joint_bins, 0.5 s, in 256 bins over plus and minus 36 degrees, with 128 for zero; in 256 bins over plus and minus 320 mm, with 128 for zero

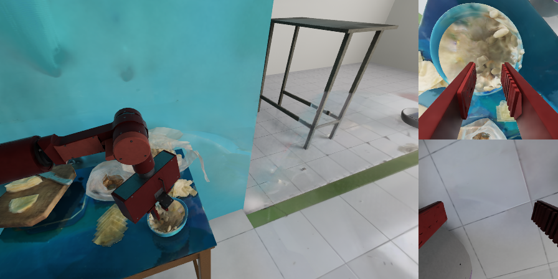R joints 117 -77 -88 -77 18 51 -7, 374 -379 -426, 23 3 -97, 1 -100 -3, 92. L joints -39 75 -4 -84 -86 91 54, 662 140 86, 5 -4 -100, -84 54 -7, 26. Base. Camera 322 0 567, 82 0 -58, 0 -100 -1

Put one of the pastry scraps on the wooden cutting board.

128 128 128 128 128 128 128 255 134 132 133 136 133 120 136 73 128 128 128
